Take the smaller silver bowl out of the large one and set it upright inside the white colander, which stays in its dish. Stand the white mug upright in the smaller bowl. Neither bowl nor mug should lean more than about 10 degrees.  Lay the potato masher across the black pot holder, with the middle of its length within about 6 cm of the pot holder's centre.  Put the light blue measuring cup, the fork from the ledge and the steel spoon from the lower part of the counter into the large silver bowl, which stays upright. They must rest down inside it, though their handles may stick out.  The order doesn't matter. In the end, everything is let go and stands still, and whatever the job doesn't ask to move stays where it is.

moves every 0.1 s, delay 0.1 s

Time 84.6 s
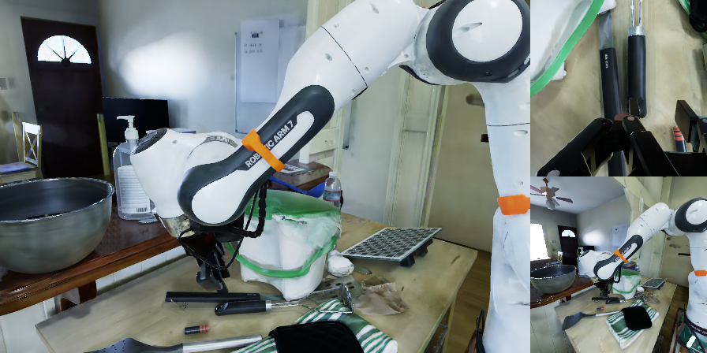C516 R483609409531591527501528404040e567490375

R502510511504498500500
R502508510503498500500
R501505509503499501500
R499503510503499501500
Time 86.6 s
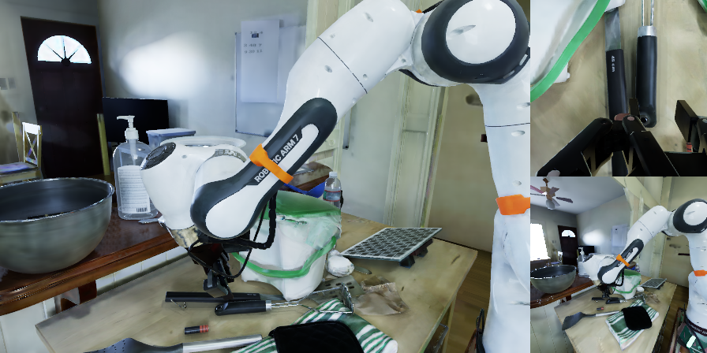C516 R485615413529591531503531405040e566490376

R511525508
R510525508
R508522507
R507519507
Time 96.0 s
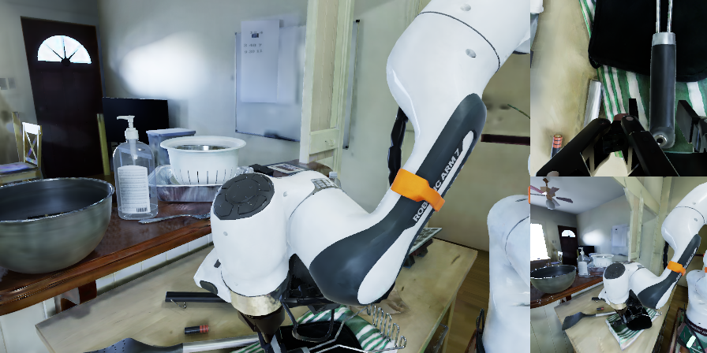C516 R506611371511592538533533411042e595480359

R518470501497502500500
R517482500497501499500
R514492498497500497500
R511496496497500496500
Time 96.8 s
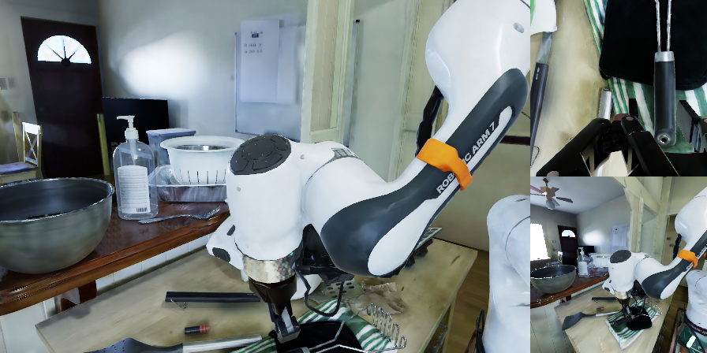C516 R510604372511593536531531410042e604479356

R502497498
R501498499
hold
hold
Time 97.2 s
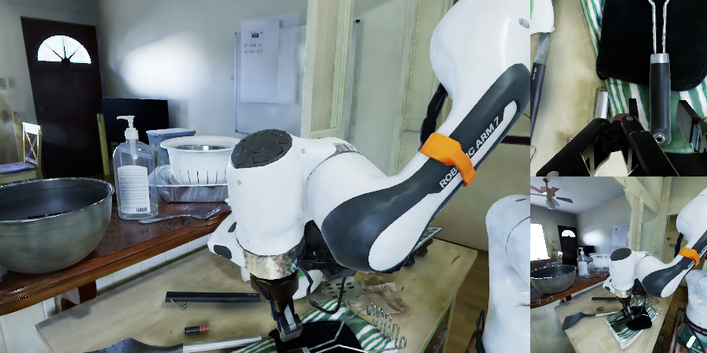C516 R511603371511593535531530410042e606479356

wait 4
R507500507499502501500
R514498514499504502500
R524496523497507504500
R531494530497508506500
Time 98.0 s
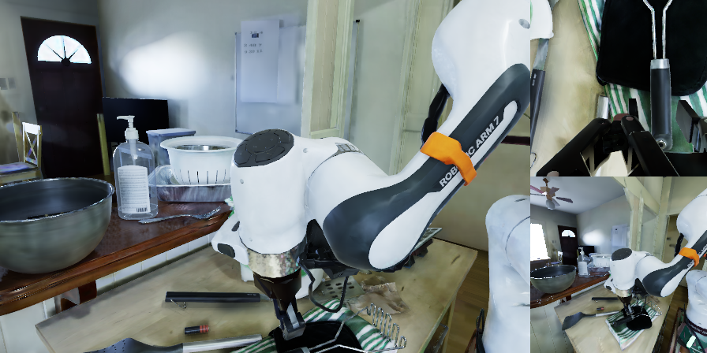C516 R514603374513593533528529408042e609479356

R530493530497507508500
R531492531497507509490
R533492532496508510490
R534492534496508510493
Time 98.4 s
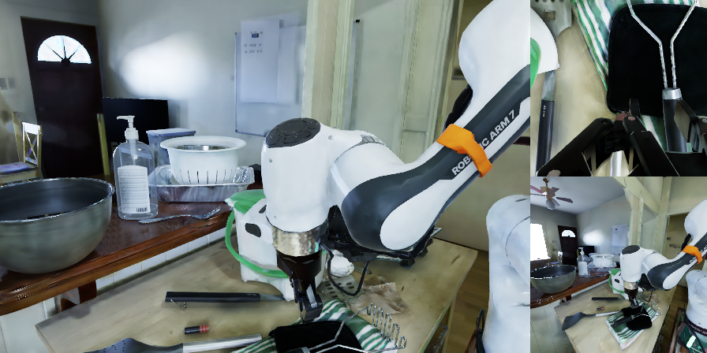C516 R523601382512595529518526405031e620480355

R535492536496509510500
R535493537497509510500
R534493537497509510500
R534493537497509510500
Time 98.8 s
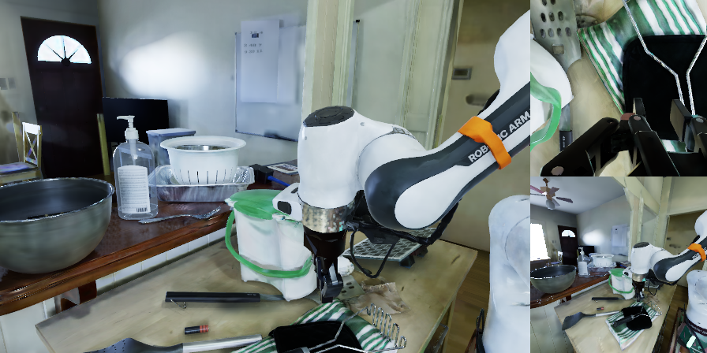C516 R534600392508597523507522403031e634484352

R533493538497509510500
R533493539497509510500
R533493540497509510500
R533493542498509509500
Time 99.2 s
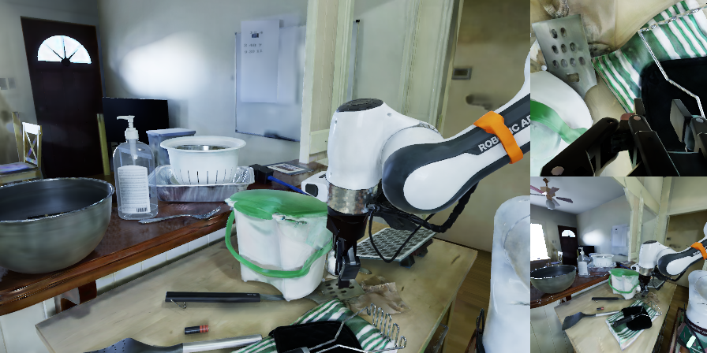C516 R544598402502599516496516401031e645490347

R533493544499509508500
R533493546499509507500
R533493547499509506500e508511483
R533494548499510506500e503506487
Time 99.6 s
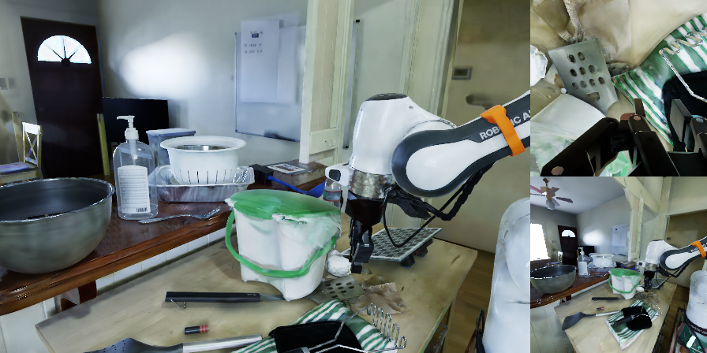C516 R553597413495599511485510402031e650495342

R532495550499510505500
R531495552499510505500
R530494555499510504500
R529495558499510503500
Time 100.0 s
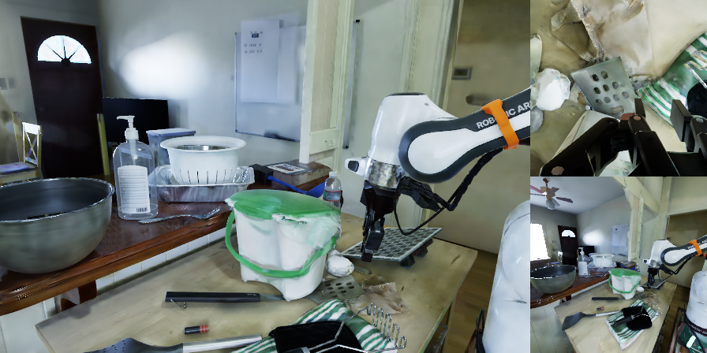C516 R561596423489599506476503403031e651496340

R529497561499510502500
R529499563498509502500
R527503564498509501500
R525506565498509500500
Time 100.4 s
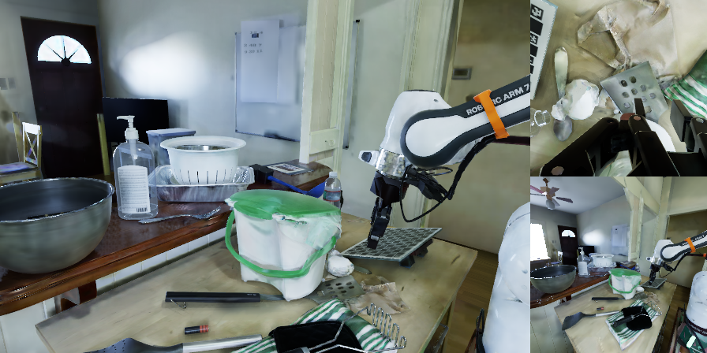C516 R568595435482598503467497406031e648493343

R521507561498509500500
R512511555498507499500
R505513548499505499500
R501513542499504498500
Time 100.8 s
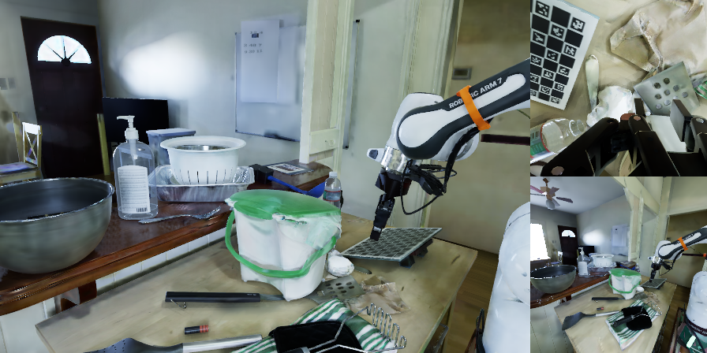C516 R572597448479598501461493408031e642488352

R500512536500503497500
R499510531501502497500
R499509527502502497500
R498508524502501498500
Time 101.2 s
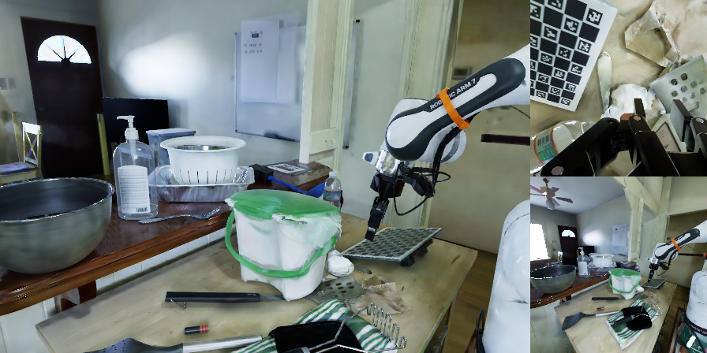C516 R571601453480598500459491409031e637485359

R498507522
R498507521
R498506521502501498500
R499506520502501498500
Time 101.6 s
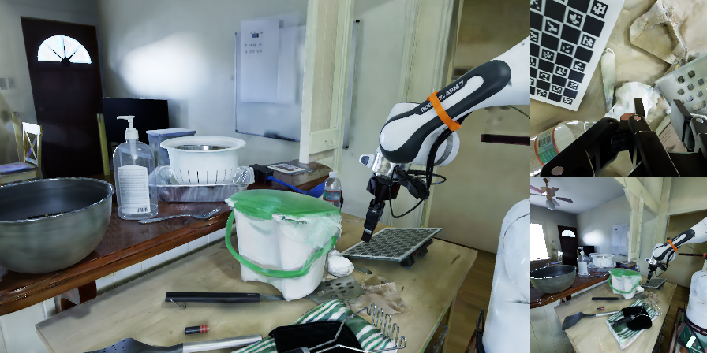C516 R570603455479598499459491409031e634483363

R501504519502501498500
R502502518502501498500
R502500517503501498500
R502499516503501498500
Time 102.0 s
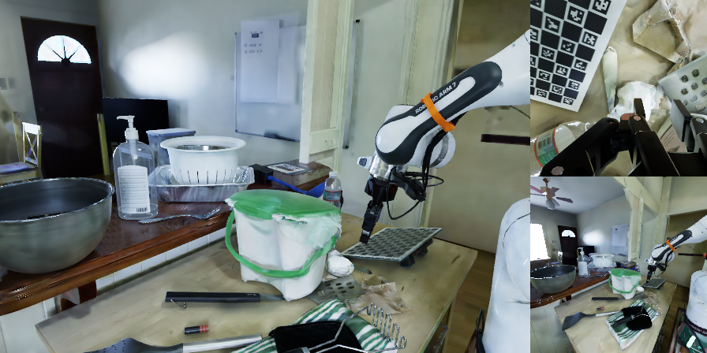C516 R569604456480598499458490410031e632483365

R502499515503501498500
R502499514503501498500
R502500512
R502501509
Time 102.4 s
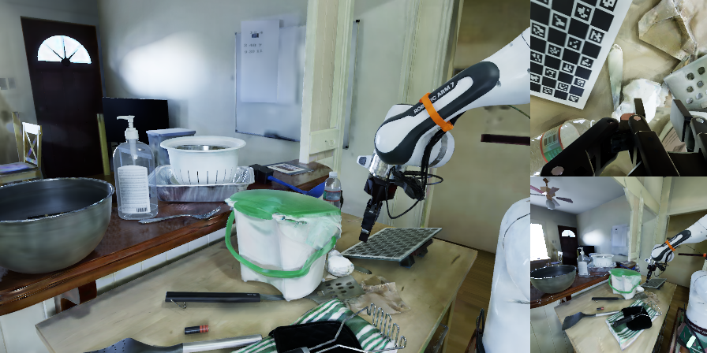C516 R569604458480598501458492410031e631482366

R501501505
hold
hold
hold
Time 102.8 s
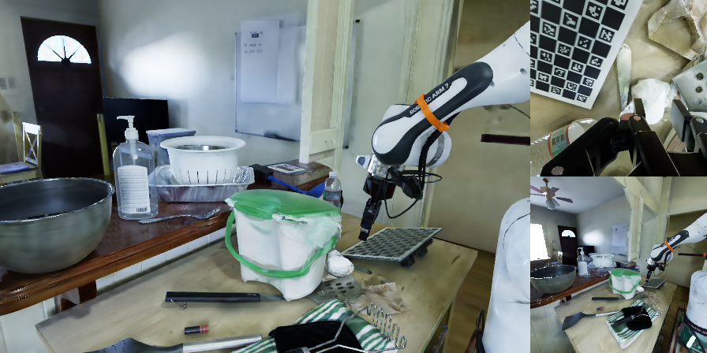C516 R570604460482598502457494410031e629482367

R500499498
R500499498
R500499498
R500499498
R500499498
R500499498
R500499498
R501499498
R501499498
R501500498
R501500498
R502501498
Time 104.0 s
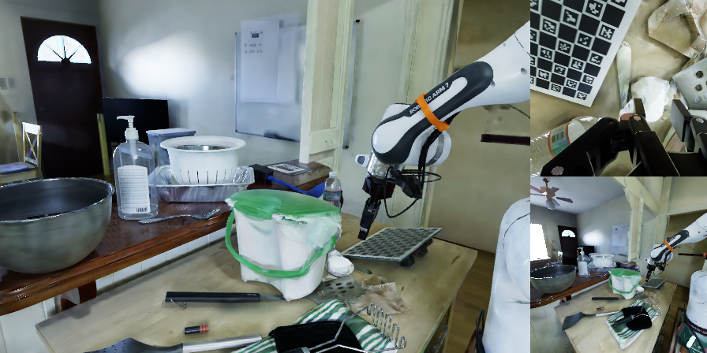C516 R569603460481598502458494410031e630482366

R502501498
R502501499
hold
hold
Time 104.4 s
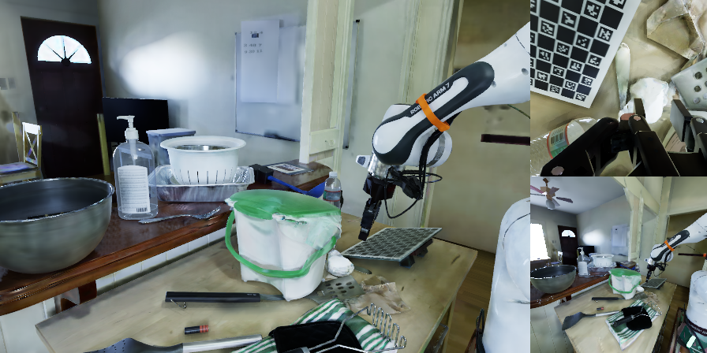C516 R570604459481598502458493410031e630482366

hold
hold
R500501501500497499515
R500502501500495498515
R499505502501490497512
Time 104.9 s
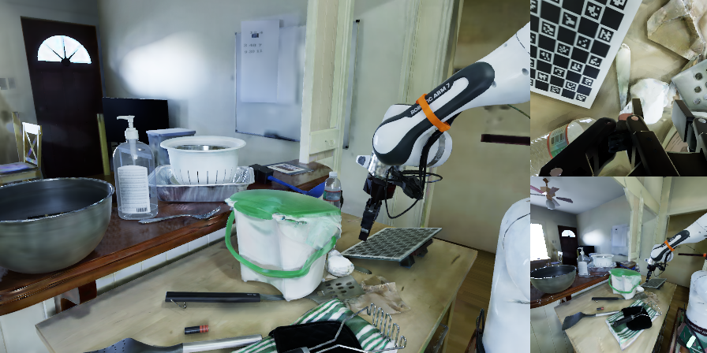C516 R570604460482598502458494409044e630482366

R498507504502486496500
R496511505503481494500
R495514507503478493500
R495518510504476492500
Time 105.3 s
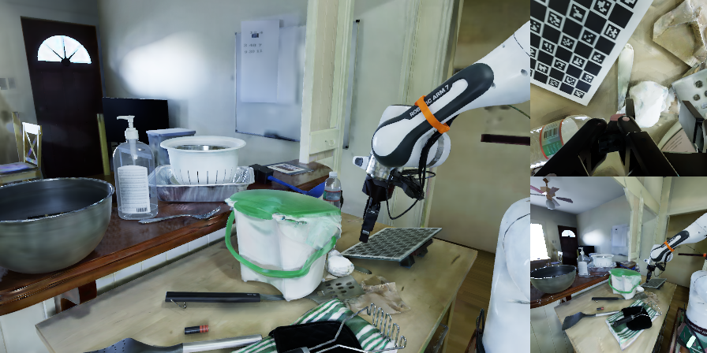C516 R570605459485599502472498404047e628482368

R496519514504475492500
R496521518505474491500
R496522520506474491500
R496523521506476491500
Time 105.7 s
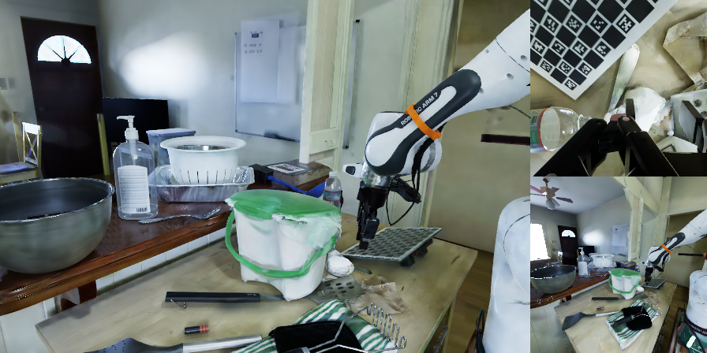C516 R568610459491600502496502400047e623481372

R497525520505478492500
R498525519504482493500
R499524519504486494500
R498520517503490496500
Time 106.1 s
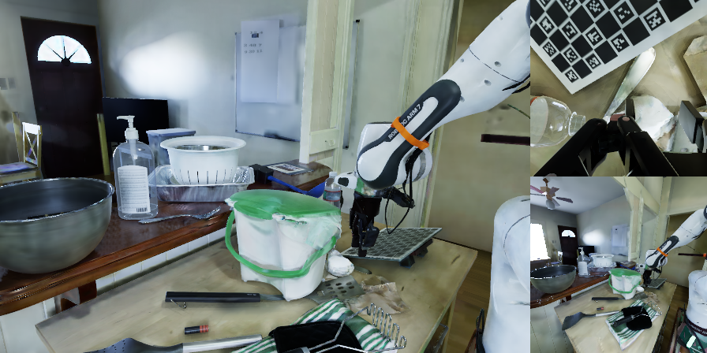C516 R568617461496600505515505401047e616480377

R497518516502493497500
R497515515502496498500
R497513515502497499500
R498510514502498499500
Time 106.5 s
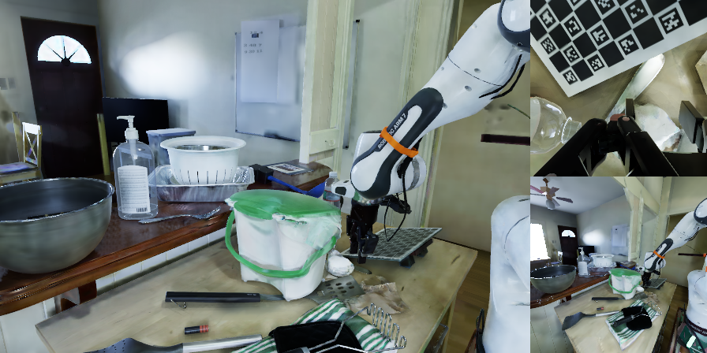C516 R568622462498600505520506402047e609480380

R498510513
R498510513
R497508513
R498506513
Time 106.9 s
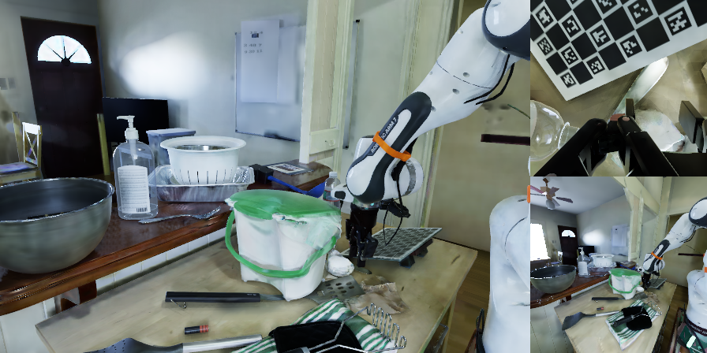C516 R568625462498600505521505402047e605481381

R498503513
R498501513
R497500512
R497499512
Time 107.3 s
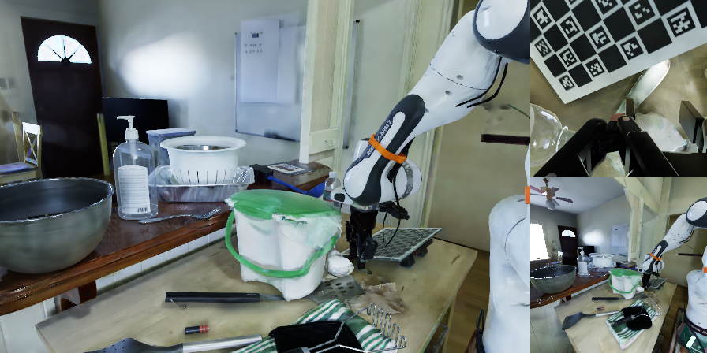C516 R568625463498600505521506402047e602481382

R498500510
R499500507
R500501504
hold
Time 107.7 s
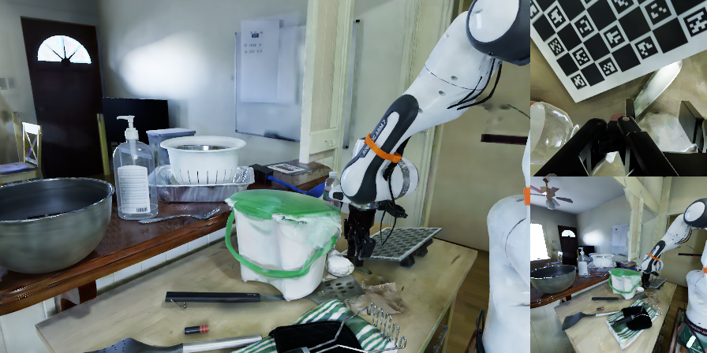C516 R567625466498600507522507403047e600481382

hold
hold
hold
R499499498
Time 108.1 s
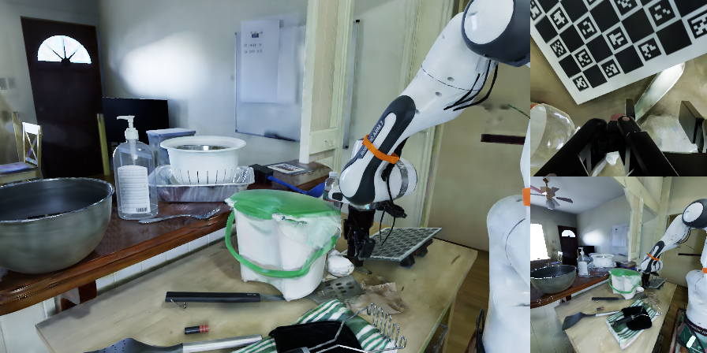C516 R567625466499600507522507403047e599481382

R499499498
R499499498
R499499498
R499499498
R499499498
R499499498
R499499498
R499499498
R500500498
R500500498
R501501498
R501501498
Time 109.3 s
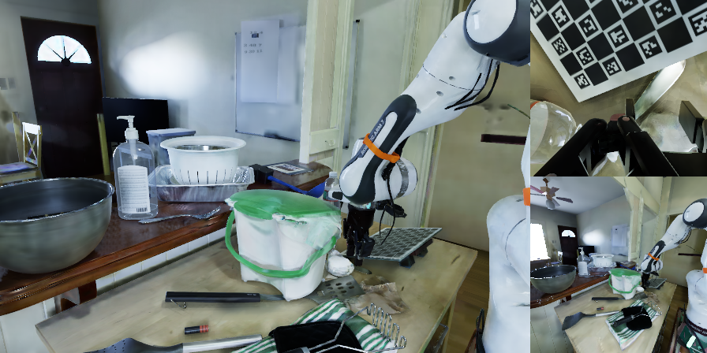C516 R567625466498600507522507403047e600481382

R501501498
hold
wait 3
R501502501500500500505
R501503501500500499505
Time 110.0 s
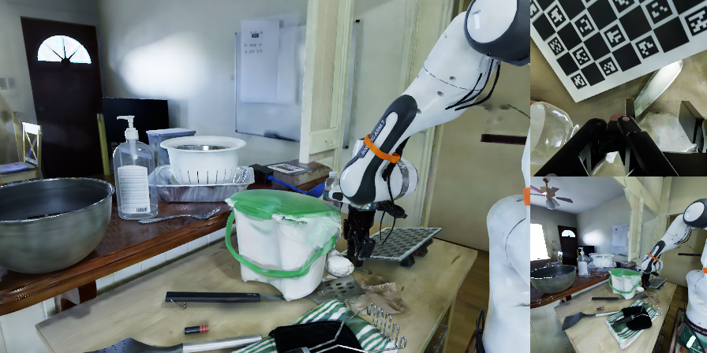C516 R567625465498600507522507403048e600481382

R501507501
R500510502
R500513503
R501516505
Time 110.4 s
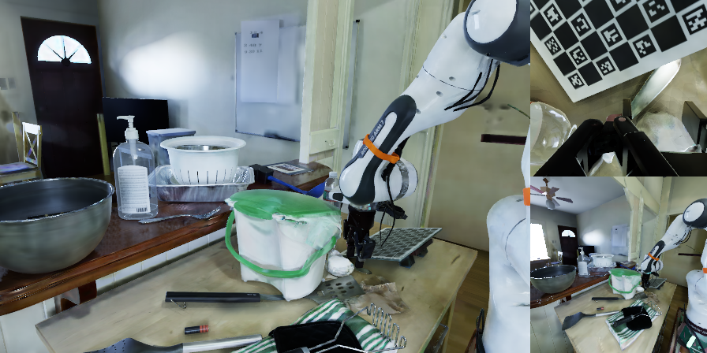C516 R567626465497600506521506402052e599481383

R502516506
R503516507
R504514508
R504512509
